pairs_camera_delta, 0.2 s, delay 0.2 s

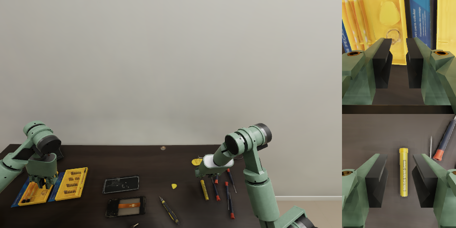R 146 258 692, -5 55 83, 100 -4 9, 25. L -538 303 697, -33 77 55, 94 23 24, 14. Base. Camera 737, 1 -80 -61

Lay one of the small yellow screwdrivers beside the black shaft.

R: position x=+0 y=+0 z=+0 rotation rx=+0.0 ry=+0.0 rz=+0.1 grip=-1 | L: position x=-72 y=-2 z=+26 rotation rx=+0.9 ry=-5.8 rz=-2.0 grip=-1 | base forward=+0 left=+0 turn_left=+0.0
